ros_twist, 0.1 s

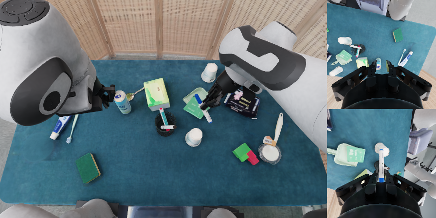R 432 -147 210, -31 45 -84, -88 20 43, 15. L 352 194 342, 1 1 -100, -24 97 1, 30. Camera 149 -14 852, 37 3 -93, 7 -100 0

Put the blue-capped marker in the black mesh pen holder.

right_twist: {linear: {x: -0.015, y: 0.115, z: 0.032}, angular: {x: 0.50, y: -0.18, z: 0.42}}
right_gripper: {position: 0.000}
left_twist: {linear: {x: 0.000, y: 0.000, z: 0.000}, angular: {x: 0.00, y: 0.00, z: 0.00}}
left_gripper: {position: 0.030}
